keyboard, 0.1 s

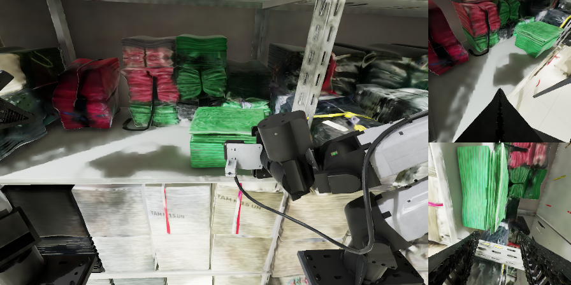R 110 255 458, -15 21 97, -8 -98 20, 65. L -441 214 483, 55 49 68, 78 0 -63, 0. Camera 413, 1 49 87, 100 -2 0

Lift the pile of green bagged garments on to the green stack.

-
